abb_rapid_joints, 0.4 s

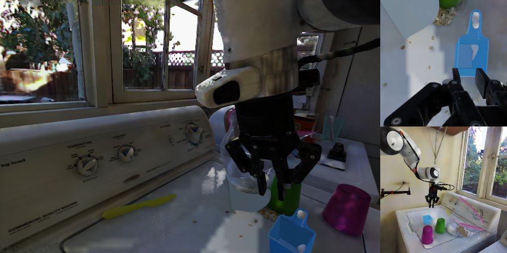R joints 44 33 0 -86 -10 103 -60, 477 407 130, -9 -30 -95, -95 -26 18, 27. Camera 342 686 301, 78 -57 -26, -58 -81 7
MoveAbsJ [44.0,32.5,-0.1,-86.2,-9.5,102.8,-59.7], vmax, fine, tool0;
g_MoveTo 27.4;

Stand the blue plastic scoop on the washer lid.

Stop;
